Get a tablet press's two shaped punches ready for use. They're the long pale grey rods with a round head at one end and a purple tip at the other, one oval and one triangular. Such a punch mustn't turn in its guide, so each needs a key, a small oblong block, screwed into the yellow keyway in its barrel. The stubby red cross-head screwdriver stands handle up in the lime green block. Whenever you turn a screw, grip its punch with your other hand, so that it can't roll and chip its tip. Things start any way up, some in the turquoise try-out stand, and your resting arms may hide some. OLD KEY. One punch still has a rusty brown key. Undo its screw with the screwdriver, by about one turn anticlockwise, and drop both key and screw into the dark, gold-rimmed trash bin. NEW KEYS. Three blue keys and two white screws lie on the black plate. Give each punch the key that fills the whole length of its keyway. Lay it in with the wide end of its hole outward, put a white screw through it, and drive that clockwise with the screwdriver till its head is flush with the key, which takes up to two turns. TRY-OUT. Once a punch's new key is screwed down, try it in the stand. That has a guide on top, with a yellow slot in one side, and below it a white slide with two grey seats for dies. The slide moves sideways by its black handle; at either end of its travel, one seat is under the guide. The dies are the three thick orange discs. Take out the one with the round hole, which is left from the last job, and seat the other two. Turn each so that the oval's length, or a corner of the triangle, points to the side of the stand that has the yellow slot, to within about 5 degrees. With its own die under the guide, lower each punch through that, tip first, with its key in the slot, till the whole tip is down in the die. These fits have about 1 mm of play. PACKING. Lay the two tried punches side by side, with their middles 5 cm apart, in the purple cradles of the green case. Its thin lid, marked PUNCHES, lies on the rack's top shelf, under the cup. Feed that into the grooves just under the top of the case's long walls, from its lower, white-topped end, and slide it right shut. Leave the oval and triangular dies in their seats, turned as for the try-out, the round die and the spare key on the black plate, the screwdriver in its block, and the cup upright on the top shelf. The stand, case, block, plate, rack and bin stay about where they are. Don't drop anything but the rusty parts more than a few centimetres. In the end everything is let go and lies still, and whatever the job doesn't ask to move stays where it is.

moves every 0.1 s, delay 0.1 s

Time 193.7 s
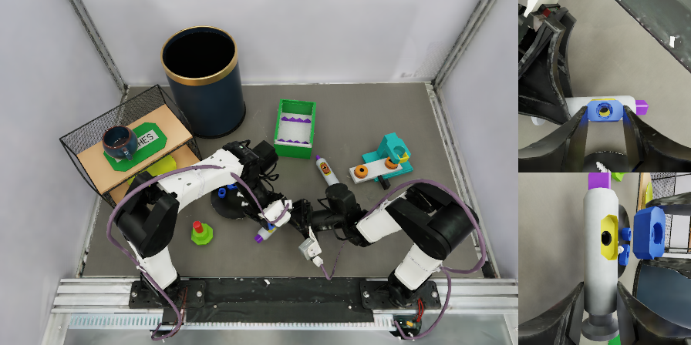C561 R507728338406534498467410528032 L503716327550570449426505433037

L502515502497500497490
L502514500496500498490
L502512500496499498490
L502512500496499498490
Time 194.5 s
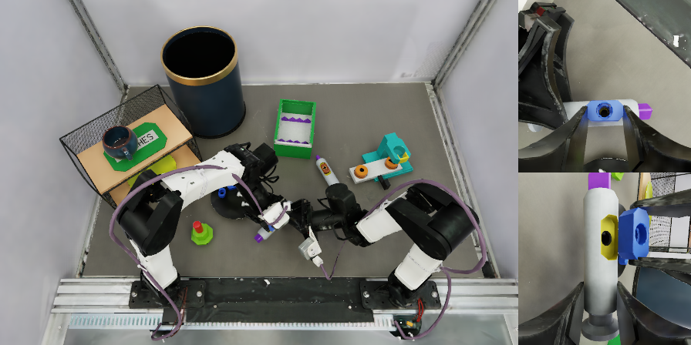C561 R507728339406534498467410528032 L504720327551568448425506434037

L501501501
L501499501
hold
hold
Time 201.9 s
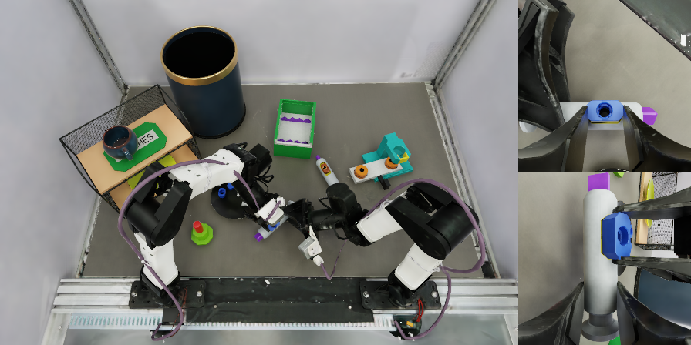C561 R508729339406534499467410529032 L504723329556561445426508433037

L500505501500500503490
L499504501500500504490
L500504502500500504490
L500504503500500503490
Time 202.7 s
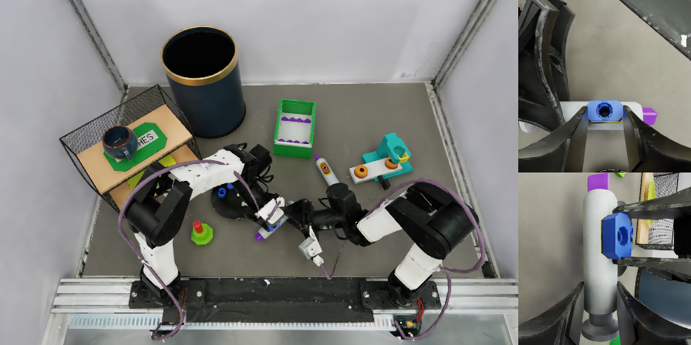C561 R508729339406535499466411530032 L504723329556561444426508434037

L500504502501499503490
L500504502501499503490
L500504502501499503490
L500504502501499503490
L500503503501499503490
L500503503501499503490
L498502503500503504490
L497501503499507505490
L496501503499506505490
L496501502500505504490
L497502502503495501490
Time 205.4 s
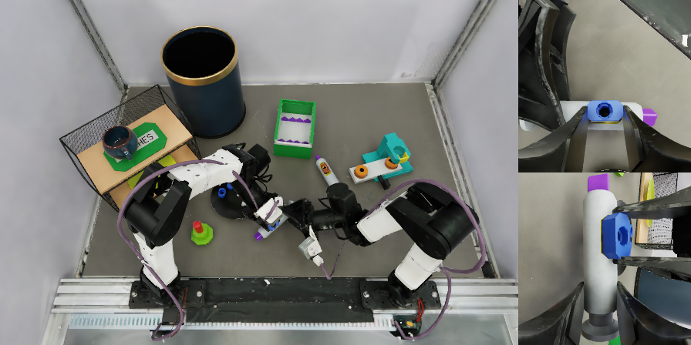C561 R508729339406535499466411529032 L504723329557560444426509433037

L499504502501499504490
R499498500 L499504503501499504490
L499504503501499504490
R499498500 L499504503501499504490
L499504503501499504490
L499504503501499504490
L499504503501499504490
L499504503501499504490
L499504503501499504490
L499504503501499504490
L500499501501499504490
L500494499501499504490
L500492498500501505490
L500489498500503505490
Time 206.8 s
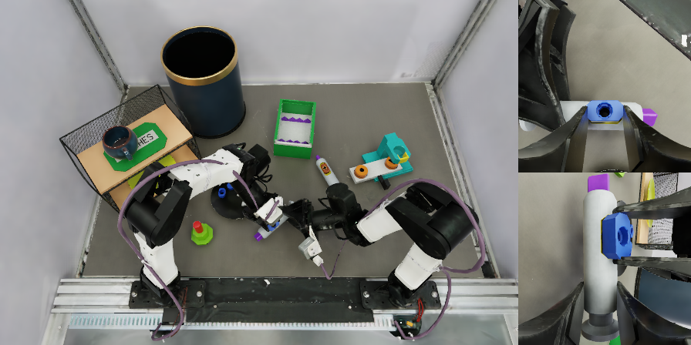C561 R508728339406534499467410528032 L503722329556561444426507433037

L500490498501503505490
R502503499 L501494497500503504490
R503506498498500498490 L502497496500502503490
R503507498497500498490 L502498496
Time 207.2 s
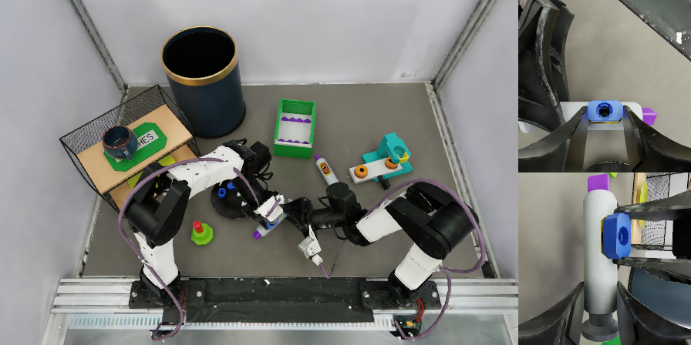C561 R507727340405532499469409526032 L503721329554562444425506435037

R503507498498501497490 L502498497
R503507498498501497490 L502498497
R503506498498501498490 L502498497
R503506499498501498490 L502498498
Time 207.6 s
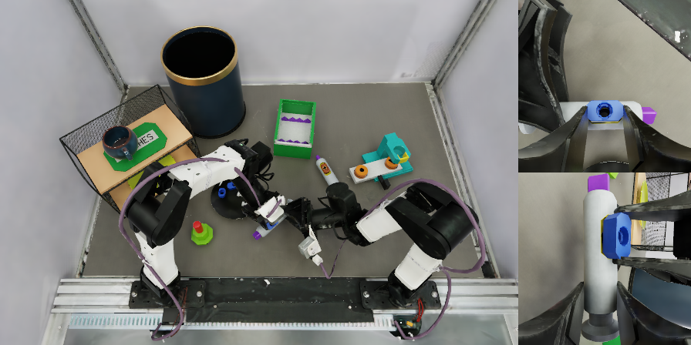C561 R507727339405533499468409527032 L503721329552564443424505436037

R503505499 L502497498
R503505499 L502497499
R503505499 L502497499
R503505500 L502497499
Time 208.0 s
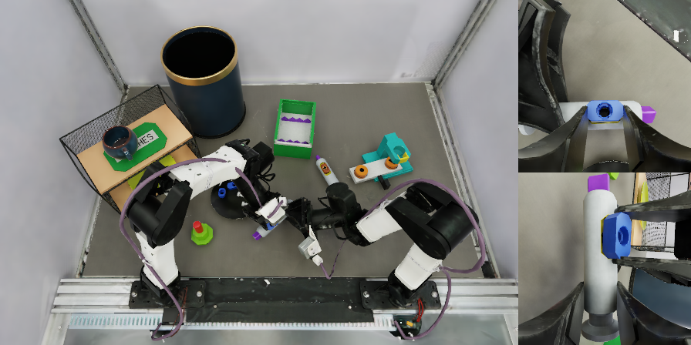C561 R507727339405532498468409527032 L503721329551565443423504436037

R503505500 L502497499
R503505500 L502498499
R503505500 L502498499
R503505500 L502498500
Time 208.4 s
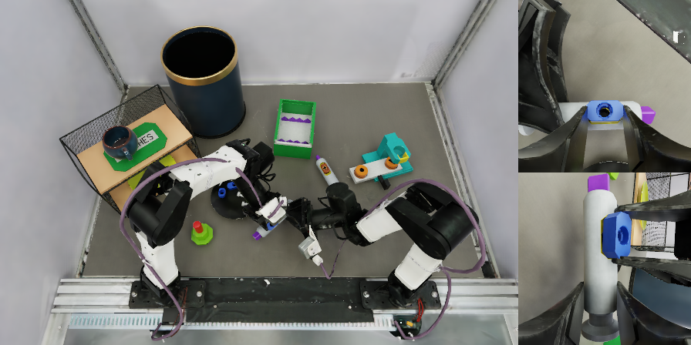C561 R507727339405532498468409527032 L503721329551565443424504436037

R503505500 L502498500
R503505499 L502498500
R503505500 L502498500
R503505499 L502498500
R503505499 L500498500502500496490
R503505499 L499498501504500493490
R503505499 L498500502504500493490
R502504500 L498501502504500494490
R501502501 L497502504503500496490
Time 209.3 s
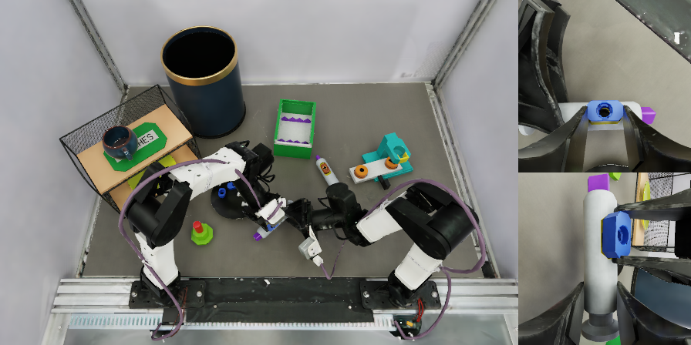C561 R507728339406533498467410528032 L503722328553564443424506436037

R501501501 L497503504503500496490
L497502504503500497490
L497502503502500497490
L497501503502500497490
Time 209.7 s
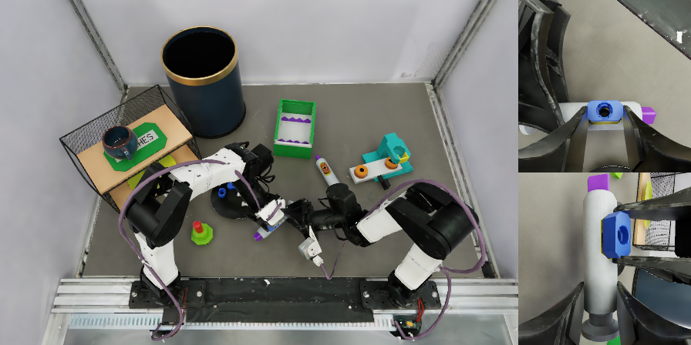C561 R508728339406534499467410528032 L503722328553563444423507436037

L497501503502500497490
L497501503502500498490
L497501503
L497501502
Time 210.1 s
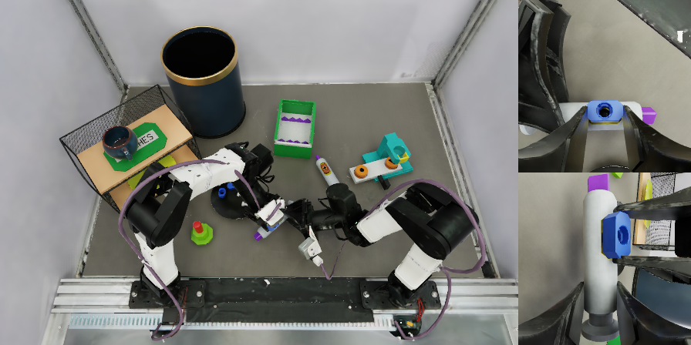C561 R508728339406534499467410528032 L503723328554563444423508436037

L497501502
L497500501
L497500501
L497500501
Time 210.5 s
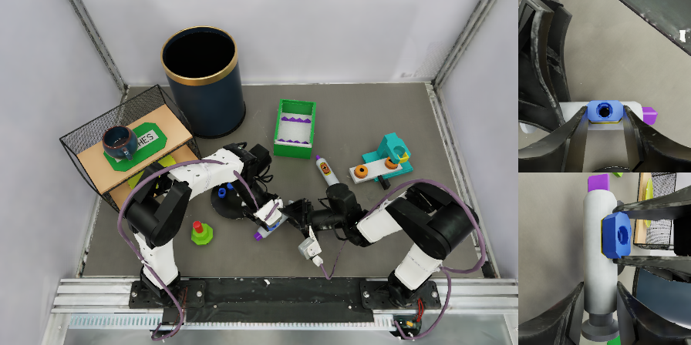C561 R508729339406534499467410528032 L503723329555562444423510436037

L497500501
L497500501
L497500501
L497500501
L498501500
L498501500
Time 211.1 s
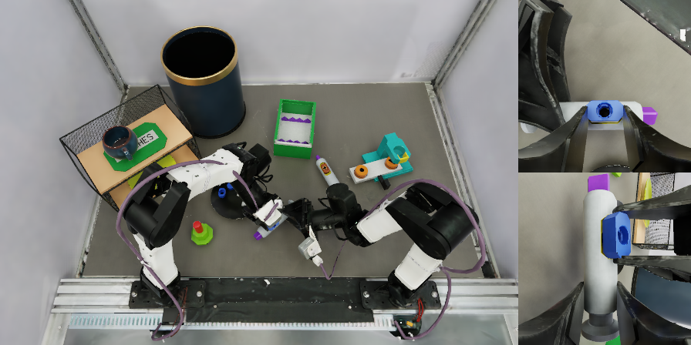C561 R508728339406534500467410528032 L503722329555563445423511437037

L498501500
L500500499499503503490
L502500498499507504490
L503499497498507504490
R500502499 L505501497498506503490
R501504498 L505502498500496498490
R501504498 L506501498502488495490
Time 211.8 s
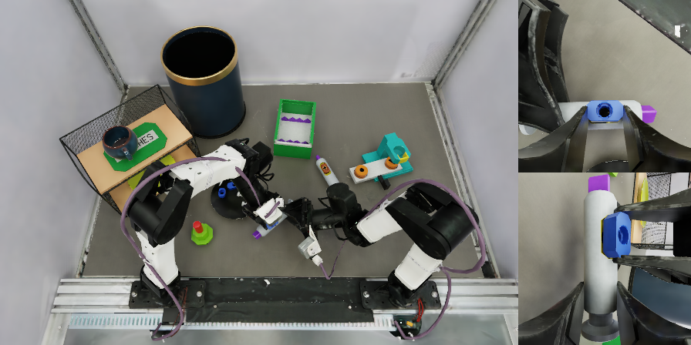C561 R507727340406533500468409527032 L502722329551564443421508439037

R501504498 L506501498502488495490
L506498499501491496490
L506498500497501501490
R501503501 L506500499495510504490
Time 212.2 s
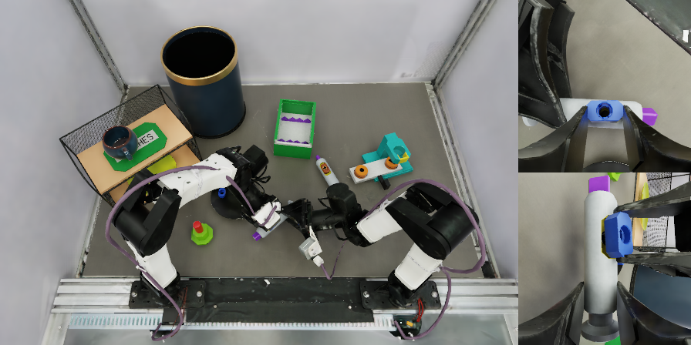C561 R507728339405533498468409527032 L502721328558564449427514433037

R501503501 L506500499495510504490
R501503501 L506500499497508502490
R500502500 L504501498500501498490
R500502500 L503502500501495496490
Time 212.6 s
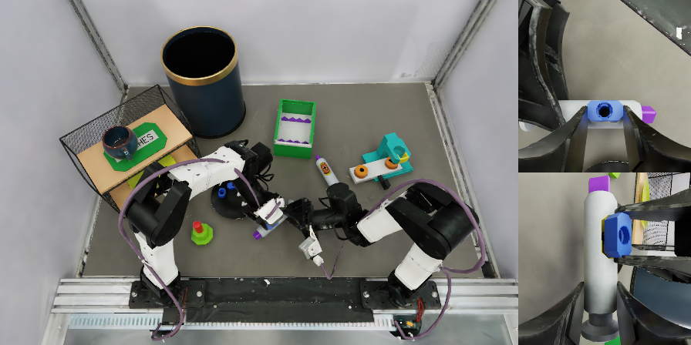C561 R507728339406533499468409527032 L503722329552564444423508437037

R500502500 L503502500501495496490
L502501500500496497490
L503501499498499499490
L503502499497501500490
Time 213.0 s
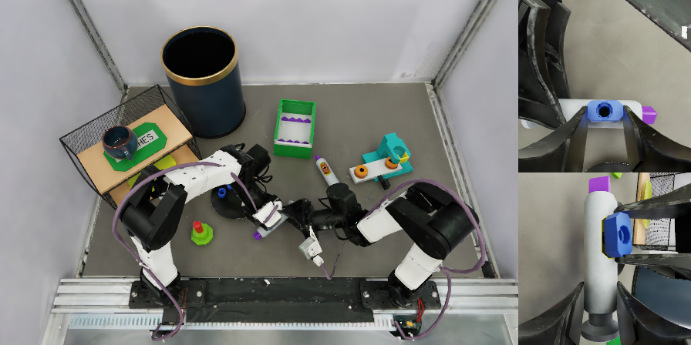C561 R508728339406534499467410528032 L503722329555564447424512436037

L502502499497501500490
L503501499497501500490
L503501499497501500490
L503501499497500501490
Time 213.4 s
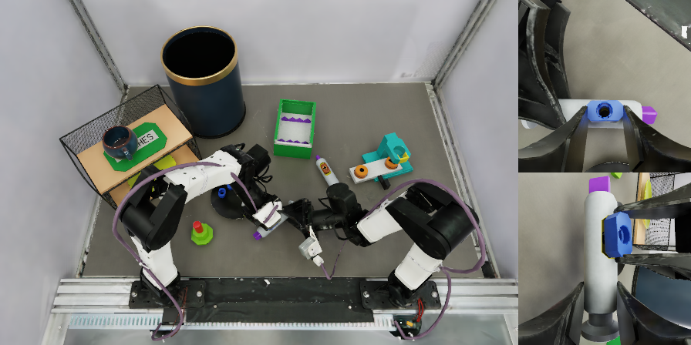C561 R508728339406534499467410528032 L503722329555564447424513437037

L503502499497500501490
L503501499
L502501499
L502500499
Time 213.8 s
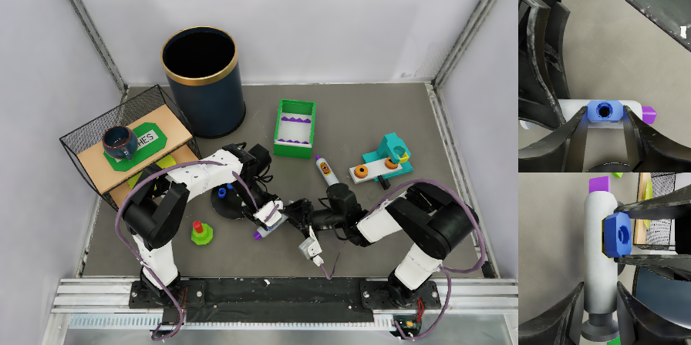C561 R508729339406534499467410528032 L503723329554564445423510437037

L502499499
L502499499
L502499499
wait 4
L503498499499504500490
L504496497498507502490
L504496497498507501490
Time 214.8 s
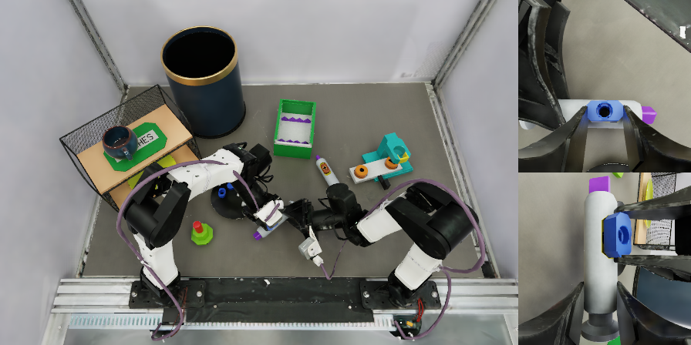C561 R508729339406534499467410528032 L503723329552564444423507437037

L504496497500506500490
L504496497503497496490
L505496498505489493490
L505496498506489493490
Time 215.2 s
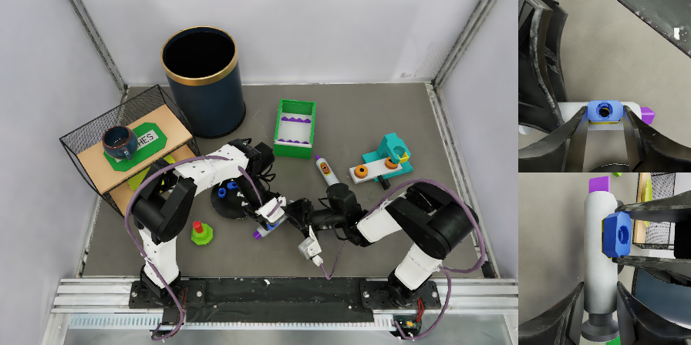C561 R508729339406534499467410528032 L503723329552563443423506436037

R499498500 L505494499505492494490
R501498502 L506494501502502498490
L505496500500511501490
R502501501 L505496499500512501490
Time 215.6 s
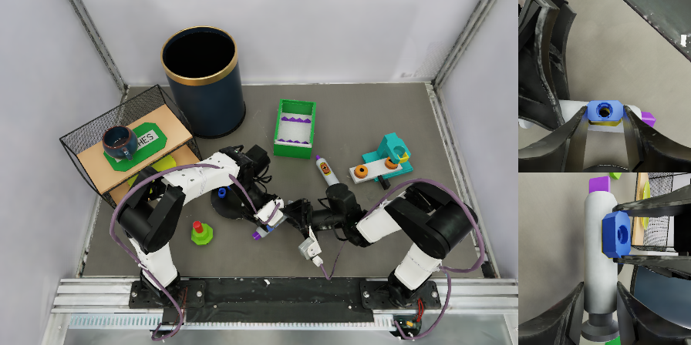C561 R507728339406533499468409527032 L503722328556563446427507432037

R502501501 L504496499502510499490
L502498498505503496490
L502499500507497494490
L501501502506496494490
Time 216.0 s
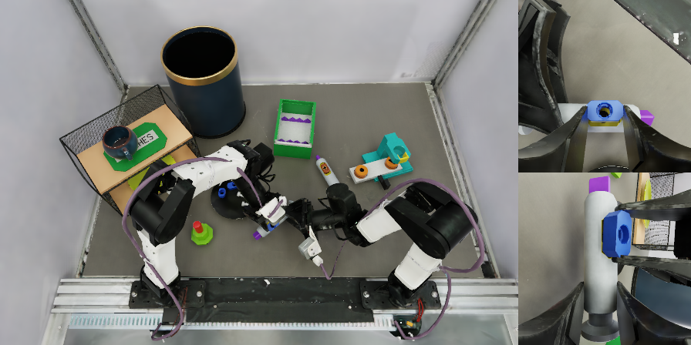C561 R508729339406534499467410528032 L503723328552563442424504435037

L501501504506497495490
R499498500 L500501504504500497490
R499498500 L500501503503503498490
R499498500 L501501502503503498490
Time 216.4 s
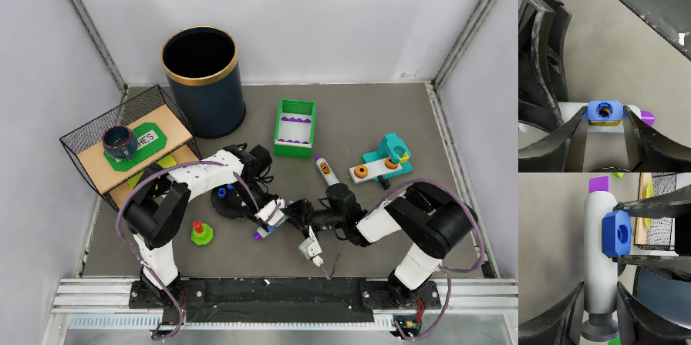C561 R508729339406534499467410528032 L503723328555563445425508434037

R500498501 L501501502503503499490
R500498501 L501501502502502499490
R499498501 L501501502502502499490
R499498500 L500500503503501499490
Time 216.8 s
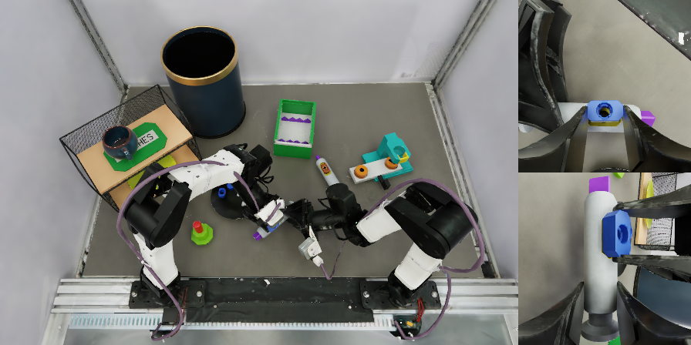C561 R508729339406534499467410529032 L503723328554563444424508435037

R499498500 L501500502503501499490
R499498501 L501500502
R499498501 L500500503
R500498501 L500500503
R499498501 L500500503
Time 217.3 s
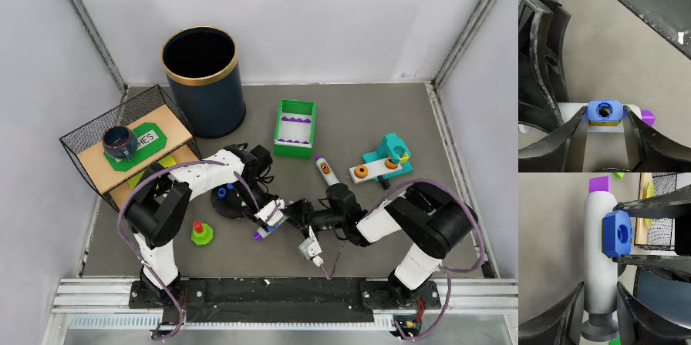C561 R508729339406534499467410529032 L503723328554563444424508436037

R499498501 L501500502
R499498501
R499498500
R499498500 L498497503501504501490
R500498501 L497494505500508502490
R499498500 L498494505500507502490
